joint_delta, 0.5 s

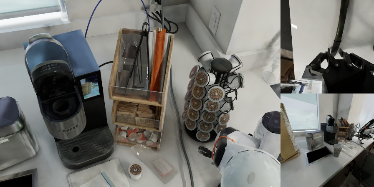R joints -34 40 -15 -96 7 155 15, 503 -570 19, 14 -32 -94, 91 42 -1, 45. Camera 157 -2 940, 62 -19 -76, -29 -96 1

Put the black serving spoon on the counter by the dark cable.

R517445487459488485508512
